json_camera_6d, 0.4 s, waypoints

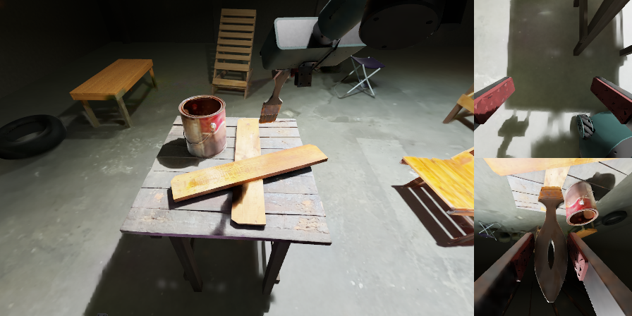R 106 -188 445, -18 0 98, -97 14 -18, 35. L -416 554 666, -1 37 93, 100 3 0, 86. Base. Camera 553, 0 -74 -67
{"right": {"position": [0.106, -0.188, 0.445], "rotation": [0.136, 0.991, 0.020, -0.975, 0.137, -0.176], "gripper": 0.035}, "left": {"position": [-0.416, 0.554, 0.666], "rotation": [0.023, -0.929, 0.370, 1.000, 0.027, 0.003], "gripper": 0.086}, "base": [0.000, 0.000, 0.000]}

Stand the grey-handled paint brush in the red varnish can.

{"right": {"position": [0.106, -0.188, 0.445], "rotation": [0.136, 0.991, 0.019, -0.975, 0.137, -0.176], "gripper": 0.000}, "left": {"position": [-0.416, 0.554, 0.666], "rotation": [0.023, -0.929, 0.370, 1.000, 0.026, 0.003], "gripper": 0.086}, "base": [0.016, -0.010, 0.035]}
